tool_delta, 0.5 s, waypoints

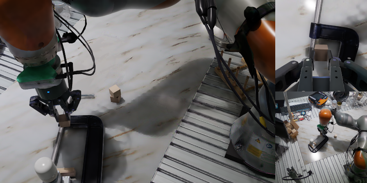R -246 664 502, 0 100 0, 99 0 14, 26. Camera 750, -4 75 66, 100 5 0

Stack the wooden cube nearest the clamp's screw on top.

R586608490500500500474
